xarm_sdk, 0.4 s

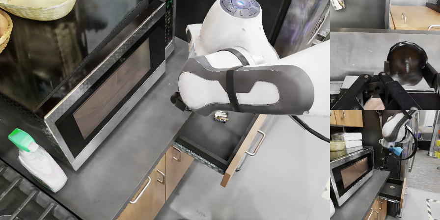R 576 63 197, 18 11 -98, -45 89 2, 54. Camera 198 350 904, 46 -26 -85, -50 -87 0
arm.set_servo_cartesian([576.1, 62.7, 196.9, 178.9, 12.2, -153.4])
arm.set_gripper_position(522)

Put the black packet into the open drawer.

arm.set_servo_cartesian([568.3, -30.8, 91.4, 180.0, 12.5, -142.5])
arm.set_gripper_position(141)
